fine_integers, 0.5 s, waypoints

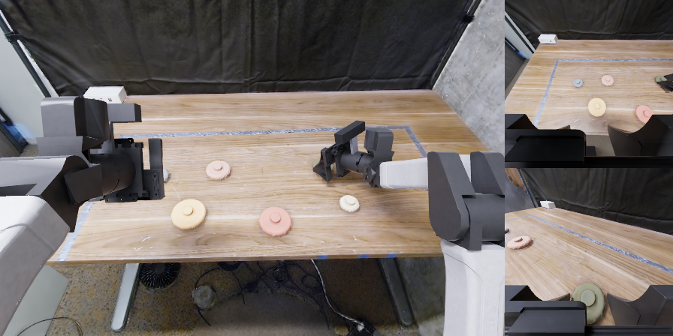R 583 -190 17, 74 53 -41, 58 -81 0, 74. L 337 252 229, 74 1 -67, 1 -100 -1, 74. Camera 15 49 626, 68 -2 -73, -4 -100 -1
58348,-19041,1692,-22719,-7300,-14728,7400,33737,25176,22857,-28637,-85,-12626,7389

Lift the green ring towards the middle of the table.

58143,-19035,1290,-22799,-7267,-14546,7258,33734,25176,22849,-28638,-84,-12622,7187
